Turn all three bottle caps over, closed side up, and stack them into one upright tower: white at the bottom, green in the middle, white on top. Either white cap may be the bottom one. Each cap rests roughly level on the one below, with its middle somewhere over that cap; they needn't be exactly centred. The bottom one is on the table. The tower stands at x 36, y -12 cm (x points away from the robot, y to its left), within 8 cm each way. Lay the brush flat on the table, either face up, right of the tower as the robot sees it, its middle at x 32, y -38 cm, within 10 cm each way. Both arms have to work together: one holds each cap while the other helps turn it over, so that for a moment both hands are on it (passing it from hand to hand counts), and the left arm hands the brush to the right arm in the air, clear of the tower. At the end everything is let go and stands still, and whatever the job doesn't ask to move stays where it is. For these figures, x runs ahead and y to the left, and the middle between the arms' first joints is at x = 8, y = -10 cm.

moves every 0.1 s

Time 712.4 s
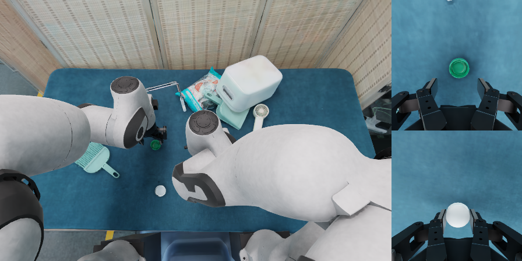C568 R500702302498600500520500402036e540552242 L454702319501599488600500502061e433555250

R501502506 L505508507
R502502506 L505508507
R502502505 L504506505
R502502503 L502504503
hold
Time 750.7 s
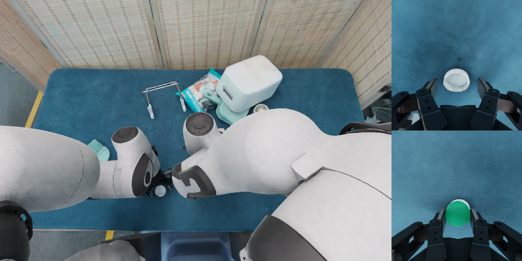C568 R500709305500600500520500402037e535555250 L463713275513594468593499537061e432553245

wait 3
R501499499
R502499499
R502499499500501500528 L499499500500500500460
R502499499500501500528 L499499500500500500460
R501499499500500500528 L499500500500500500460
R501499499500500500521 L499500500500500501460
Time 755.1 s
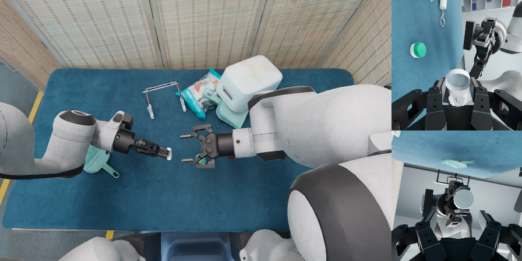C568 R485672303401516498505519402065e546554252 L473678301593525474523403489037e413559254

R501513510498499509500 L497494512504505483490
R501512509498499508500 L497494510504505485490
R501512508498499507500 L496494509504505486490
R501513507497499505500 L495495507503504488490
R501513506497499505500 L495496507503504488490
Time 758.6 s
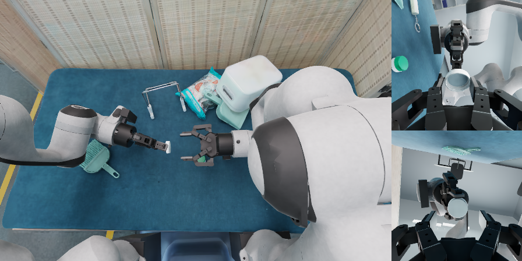C568 R484674306400500497503518402065e541562267 L472674305595505469500402482037e402568264

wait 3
R497501500
R494500500
R487500500
R481500500
R475500501
R471500502
R474500502
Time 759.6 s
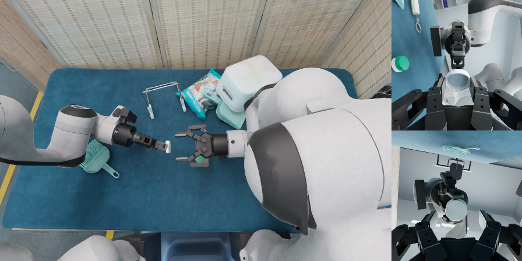C568 R480674305400500496504518402065e540562266 L472674305595506469500402483037e402568264

R479500503
R486500504
R491501505
R493501505
R494501505
R493501505
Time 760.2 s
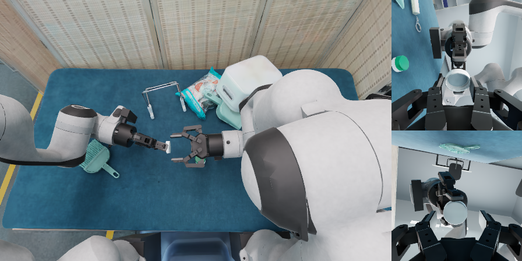C568 R476673305400500496504518402065e538561265 L473674305595506469500402483037e403568264

R493501505
R494501504
R496501502
R498501501500500500460
R499501501500500500460
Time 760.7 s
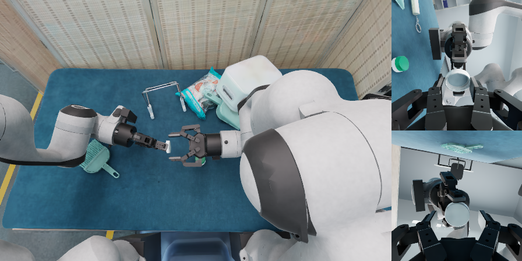C568 R475673305400500497503518402056e538561265 L473674305595506469500402483037e403568264

R500501501500500500460
R500501501500500500460
R500501500500500500463
R500501500500500500463
R500501500500500500463
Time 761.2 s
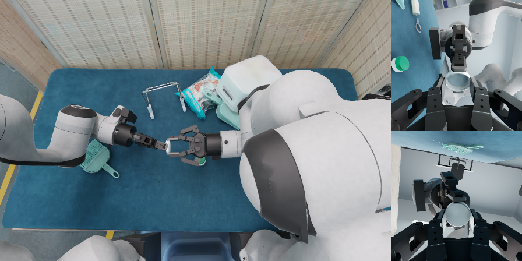C568 R475673306400500498502518402037e538561265 L473674305595506469500402483037e403568264

hold
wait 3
L500500500500501500524
L500500500500501500524
L500500500500501500524
L500500500500500500517
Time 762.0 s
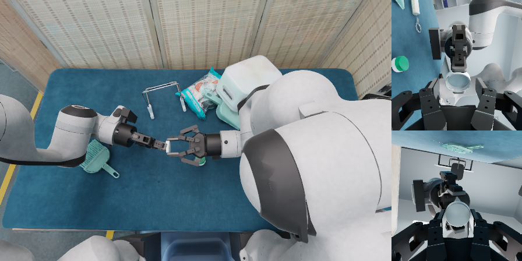C568 R475673306400500498502518402037e538561265 L473674305595506469500402483055e403568264

L499500500500500500506
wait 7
R503501501500500498490 L496500501499499502500
R505501501500500495490 L492500502497498504500
R511502501500500490490 L484503502494494510500
R515500500500499485490 L476506502491491515500
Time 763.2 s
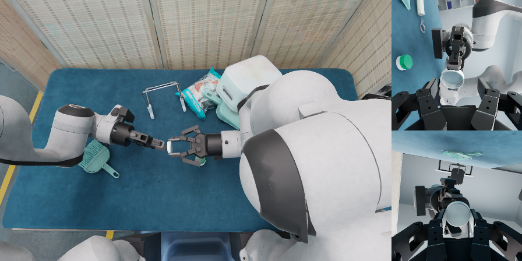C568 R476676306400504498502517401037e538561265 L471674306595508471504401485061e403567263

R517497498500499481490 L471510498489489519500
R518493495500498478490 L469512494488487521500
R518492491501498477490 L469514490487486522486
R518492488501498477490 L469515488487486522486
R519494486501499477490 L469515488487486521488
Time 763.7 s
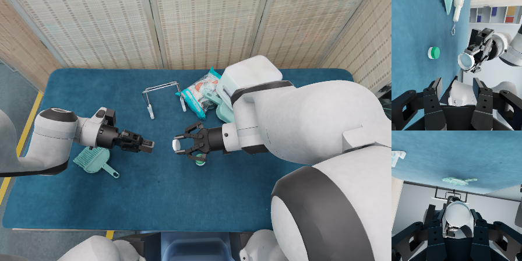C568 R481680309407536498508516402037e544554252 L458680307594531483532405505047e409560254

R519497485501499477490 L469516488487486521500
R519499485500499477490 L469516488486486522500
R518501485500498477490 L469517488486487522500
R517501486500498477490 L469517486486488522500
R517502488501498477490 L468518485486489522500
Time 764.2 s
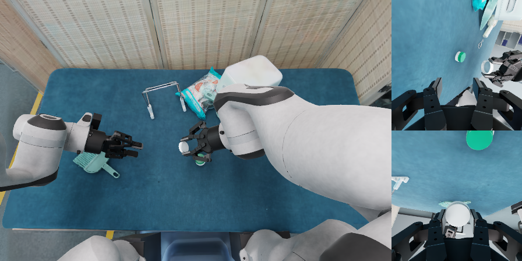C568 R486683308420560499511513402037e549550241 L447685307586550492550418526047e414555246

R517503488501498476490 L468518485486489522500
R518503489501498476490 L468519485486489523500
R518503489501498476490 L468519485485489523500
R519504490501499476490 L469519485485489523500
R519504491501499476490 L470518485485489522500
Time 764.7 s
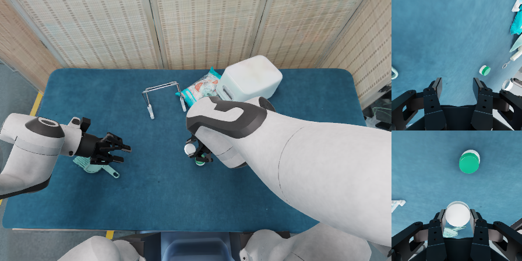C568 R492686307446584498516508402037e550549235 L433692305569572495564443551047e419552241

R520504491502499476490 L470518485486490522500
R520505492502499476490 L469519485486490522500
R521505492502499477490 L469519486486489522500
R521508494502499477490 L470518486486489522500
R520510496502499479490 L473517487487491520500
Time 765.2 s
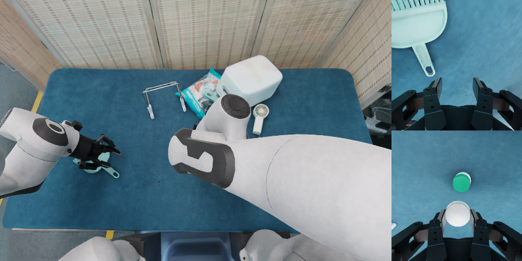C568 R495689305474596498519503402037e548549233 L420698302548587490566472570047e420552240

R518510497502500483490 L479514488489493516500
R515512499502500486490 L484513490491494513500
R514514500502500488490 L486512490492495511500
R512515501501499489490 L488513490493497509500
R511514501501499490490 L490513491494498508500
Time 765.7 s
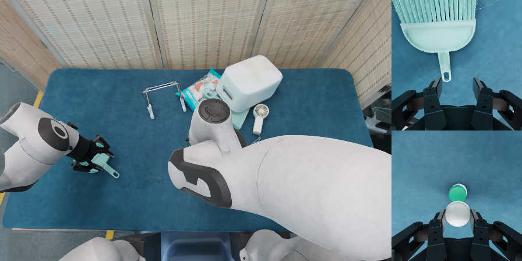C568 R498693304489599499519501402037e546549234 L413700301536592485562489578047e420552240

R509512503501499491490 L492513492494498507500
R507508505501499493490 L495513492495499505500
R506507506501499494490 L495513493495499505500
R507507506501499494490 L494514493495499505500
R507507506501499494490 L495515493495499505500
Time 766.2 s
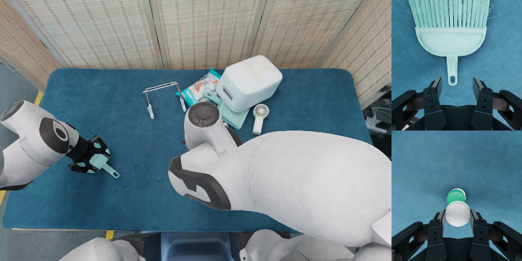C568 R498695303496600499520500402037e544550237 L410701300530594483559496580047e420552240

R507506505501500495490 L498514494496500503500
R507504505500500496490 L500514494497501502500
R507503505 L501513495497502501500
R507502505 L501512495498502501500
R507501505 L501512495498502501500
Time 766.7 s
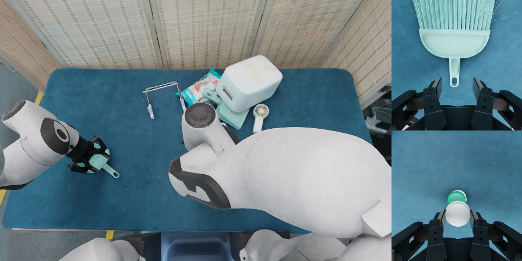C568 R499696304498600500519500402037e544550238 L410701300528594482559498581047e420552240

R506501503 L501512495498502500500
R504501502 L502511495
R502500500 L501508497
L501504499
hold
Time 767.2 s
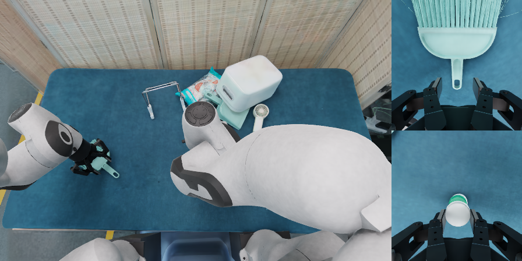C568 R500697305500600500520499402037e543550239 L410705298528594479560500580047e418553243

L499498502
L499497502
L499497502
L499497502
L499497501
L500497500
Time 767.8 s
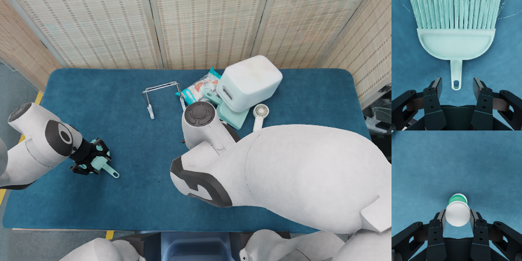C568 R500697305500600499520499402037e543550239 L410705299528594480560499580047e418553243

L500498499
L500498499
L500498499
R500503500 L500501499
R500506500 L500504499
R499513500 L501510498
R499518500 L501515498
R499518501 L501516498
R498518502 L501519498
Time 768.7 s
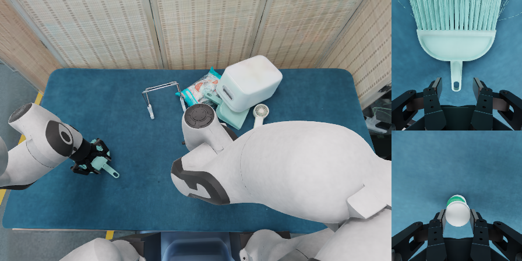C568 R500699304501600499520499402037e542551241 L410705299528594480560499580047e418553243

R498517503 L501520498
R497515504 L501520498
R497514504 L502519498
R497511504 L502516499
R498511504 L501516499
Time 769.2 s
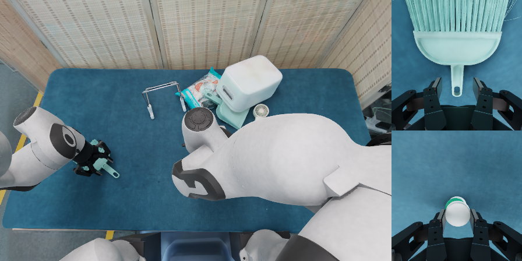C568 R500704304501600498520498402037e540553246 L410709298528594480560500580047e415555247

R498511504 L501516500
R498509504 L500514500
R498507504 L501512500
R498505504 L501510500
R499504504 L501508501
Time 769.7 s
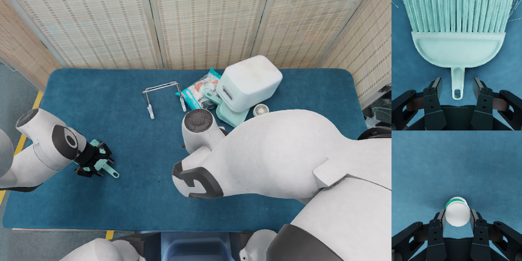C568 R499706304501600499520499402037e539553248 L410711298528594480559500580047e414556248

R499503503 L500508501
R500502502 L500508501
L500507501
L501506500
L500503501
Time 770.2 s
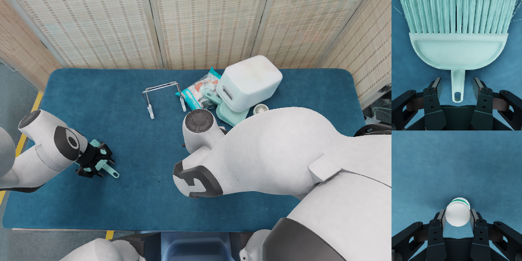C568 R500707305500600499519499402037e538554249 L410713298528594480560500580047e413556250

hold
L499499502
L499498502
L500499500
hold
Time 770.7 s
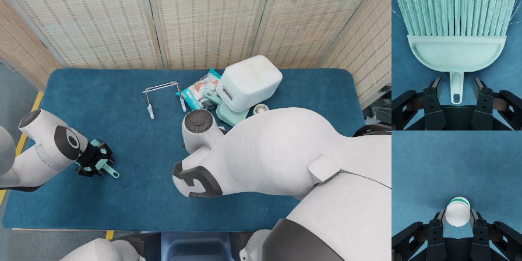C568 R499707305500600500520500402037e538554249 L410713299528594480560499580047e413557250

hold
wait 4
R500499500500500500528 L501499499499501500460
R500499500500500500528 L501499499499501500460
R500499500500500500528 L501499499499500500460
R500499500500500500521 L500499499500500500470
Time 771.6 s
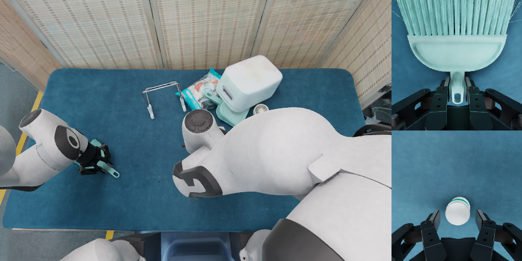C568 R499707305500600500520500402060e538554248 L410713298528594480560500580020e413557250

R500499500500500500510 L500499499500500500480
L500499499500500500480
L500499499500500500480
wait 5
R501495500 L500495499500498500490
R501490500 L500492499500497500490
R495477499500500503500 L503481500500493500490
R490466499500501505500 L506470501500489500490
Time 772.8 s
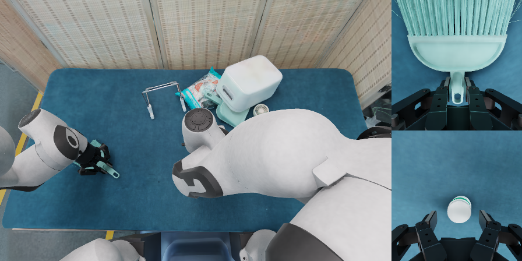C568 R499704306499600500519500402065e539553246 L410712298529593479559500581020e414556249

R475455497499503512500 L519458504501482501490
R462449495498503517500 L531449506501478501490
R451447494497503522483 L546445506501474502490
R445448494497503525483 L555443504501473503490
R443450494497504526484 L558444503501472503490
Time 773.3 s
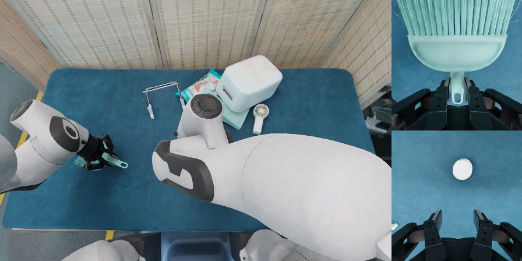C568 R483687306476597499510501401049e544550234 L423696302534593486535501594020e426551235

R443452495498504526500 L557445501502471503490
R446454496498504525500 L553448501502471503490
R448455497498504525500 L550451501502472503490
R459464498498503520500 L538461500502477502490
R470473499499501516500 L528471499502482502490
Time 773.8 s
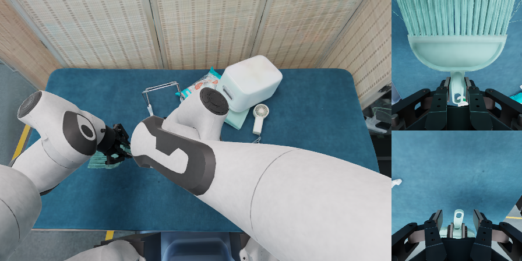C568 R464670304448586499502500400048e547549229 L443679304535594497506501600020e440549214

R483484499499500510500 L514483498501488501490
R492493499500499506500 L506492497501492500490
R497497499500499504500 L502498498501494500490
R498498499500499503500 L501500499501495500490
R499499499501498503500 L501500499501496500490
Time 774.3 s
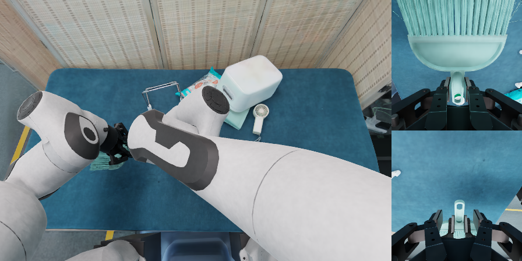C568 R461668305445583499501499400048e548549228 L445676304534594499501501600020e443550208

R498499498501498503500 L501499500501496500490
R499499499 L501499500501497501490
hold
hold
L498500501
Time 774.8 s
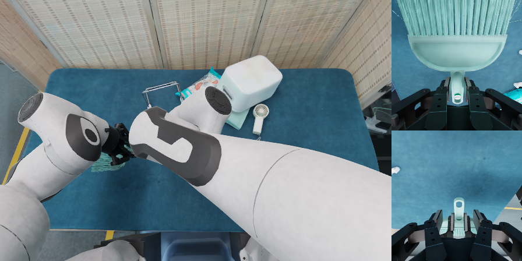C568 R461668304443582498503500400048e548549228 L446676303535594500498501600020e443550207

L497500501
L497501501
L498501501
hold
hold
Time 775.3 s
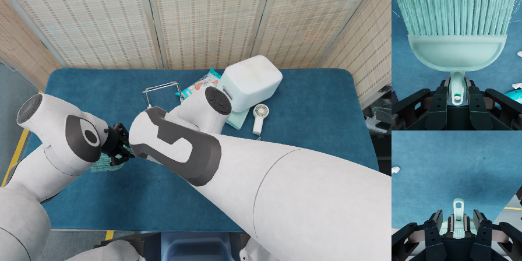C568 R461668304442582498503500400048e548549228 L445675303534594501497500600020e444550206

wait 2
R499502499
R497504499
R493510499
R490516500
R488521501
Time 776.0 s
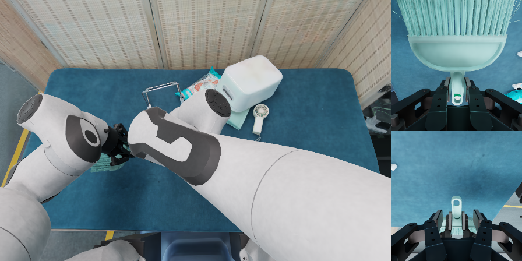C568 R459668303441581498503500400048e547549229 L445676303534594501497500600020e444550206

R487526503
R487526505
R487523507
R490517508
R492513508
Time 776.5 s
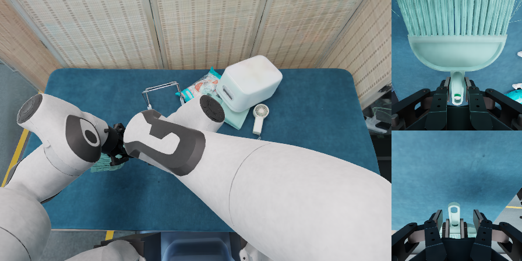C568 R457673302441581497504499400048e544549233 L445676303534594501497500600020e444550206

R494509507
R494508506
R495507506
R495508506
R495508505
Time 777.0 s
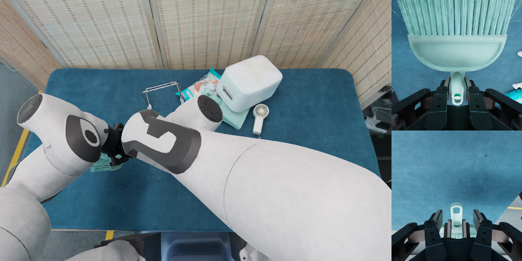C568 R456674303442581498503500400048e542550234 L445676303534594501497500600020e444550206

R496507503
R498504502500500499460
R500501502500500500460
R502498502500500500460
R502497501500500500468
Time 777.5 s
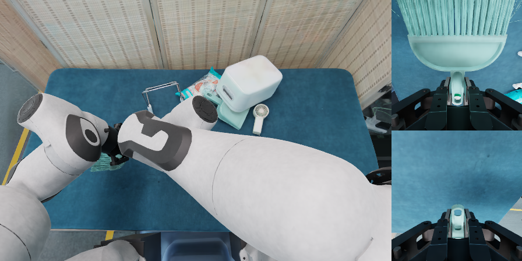C568 R454676304443582498503500400019e540550236 L445676304534594501498500600020e444550207

R503497500500500500481
R503497500500500500481
R503497500500500500481
R502497500
R502498499
R502498499
R502498499
R502498499 L500500499500500500528
R502498499 L499500499500500500528
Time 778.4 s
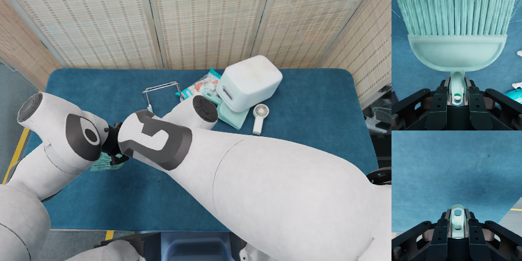C568 R455676304443582499503500400019e540550236 L446676304534594501498500600024e444550207

R502498499 L499500499500500500528
R502499498 L499500499500500500518
R501500496 L500500499500500500507
R500501494
R500502495
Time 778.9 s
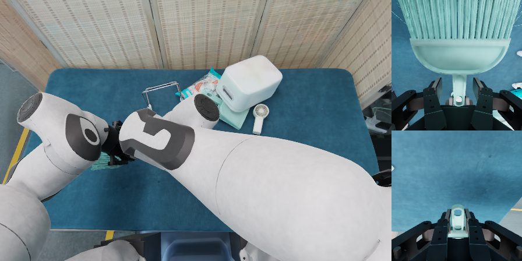C568 R455675305443582499503501400019e541550235 L445676304534594501498500600048e444550207

R500501496
R499501497
R499500498
R498500499
R499499499
L498496499
L497492499
